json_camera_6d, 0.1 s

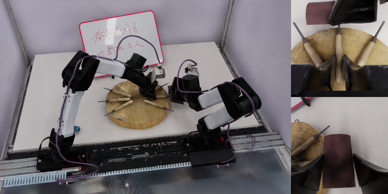R 151 -22 1429, -21 -33 92, 94 18 28, 66. L 45 -6 1419, 77 43 47, 7 68 -73, 15. Camera 1041, 0 -72 -69
{"right": {"position": [0.151, -0.022, 1.429], "rotation": [0.263, -0.925, -0.273, 0.942, 0.184, 0.282], "gripper": 0.066}, "left": {"position": [0.045, -0.006, 1.419], "rotation": [0.630, -0.598, -0.495, 0.068, 0.678, -0.732], "gripper": 0.015}}

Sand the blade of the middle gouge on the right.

{"right": {"position": [0.160, 0.013, 1.413], "rotation": [0.233, -0.959, -0.160, 0.955, 0.195, 0.222], "gripper": 0.046}, "left": {"position": [0.032, 0.021, 1.426], "rotation": [0.684, -0.592, -0.425, 0.075, 0.637, -0.767], "gripper": 0.000}}
